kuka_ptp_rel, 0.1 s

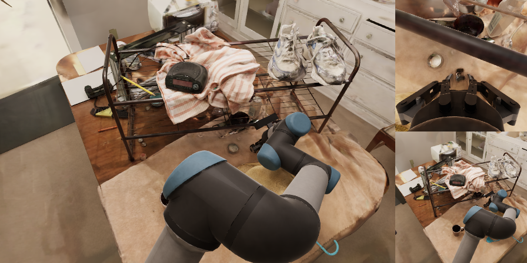R joints -188 -41 75 -133 -66 -69, 802 120 33, 19 37 -91, 89 -46 0, 40. Camera 150 8 872, 54 33 -77, 52 -85 0

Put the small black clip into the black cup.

PTP_REL {A1 0.09, A2 0.38, A3 -0.23, A4 -0.20, A5 -0.01, A6 0.10}
GRIP(39.4)
